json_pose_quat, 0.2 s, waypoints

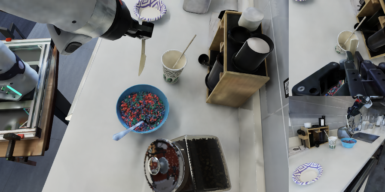R 522 -129 301, 44 43 -79, 85 -48 22, 10. Camera 512 -469 651, 2 45 -90, 100 -7 -1
{"arm": {"position": [0.522, -0.129, 0.301], "rotation": [0.066, -0.799, -0.504, -0.320], "gripper": 0.010}}

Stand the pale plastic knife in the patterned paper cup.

{"arm": {"position": [0.565, -0.113, 0.292], "rotation": [0.089, -0.817, -0.459, -0.336], "gripper": 0.000}}
